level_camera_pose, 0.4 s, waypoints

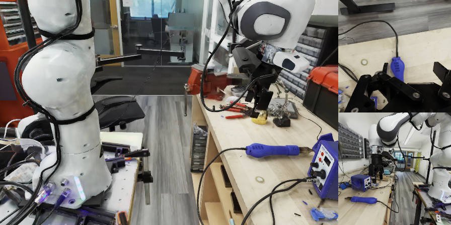R 268 301 636, -12 98 16, 11 -15 98, 88. Camera 481, 1 45 90, 100 -2 0
R567575409488598516511485598088

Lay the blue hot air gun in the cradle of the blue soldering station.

R583598409502600501497499600088
